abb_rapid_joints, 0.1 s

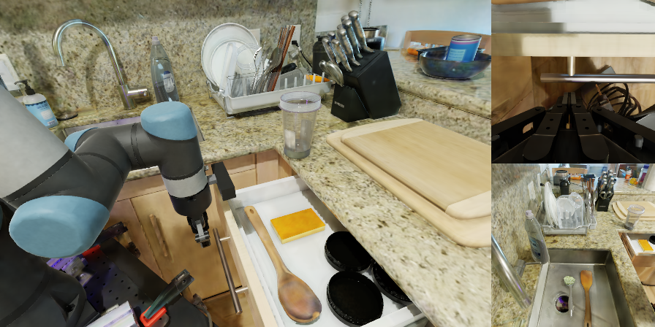R joints -226 -89 156 -160 -89 -11, 285 -100 86, 4 -2 -100, -58 -81 -1, 1. Camera 64 -405 509, 66 52 -54, 59 -81 -6
MoveAbsJ [-226.5,-88.9,156.4,-159.7,-89.2,-10.7], vmax, fine, tool0;
g_MoveTo 1.1;

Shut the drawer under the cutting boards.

MoveAbsJ [-225.9,-83.1,155.7,-164.8,-89.4,-10.1], vmax, fine, tool0;
g_MoveTo 0.4;
